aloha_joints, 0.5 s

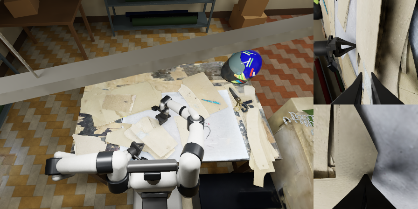R joints -65 14 -75 -60 69 67 -24, 435 -49 18, -21 25 -94, 61 -72 -33, 0. L joints -60 81 -117 -139 -50 23 8, 242 74 107, 58 -59 -56, -40 40 -83, 11. Camera -160 -24 1204, 54 0 -84, -4 -100 -2
[-1.042, 1.405, -2.034, -2.427, -0.875, 0.410, 0.148, 0.13, -1.126, 0.243, -1.302, -1.040, 1.212, 1.176, -0.416, 0.00]

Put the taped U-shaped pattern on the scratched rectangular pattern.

[-0.912, 1.256, -1.967, -2.324, -0.863, 0.497, 0.219, 0.35, -1.127, 0.243, -1.302, -1.040, 1.213, 1.176, -0.416, 0.00]
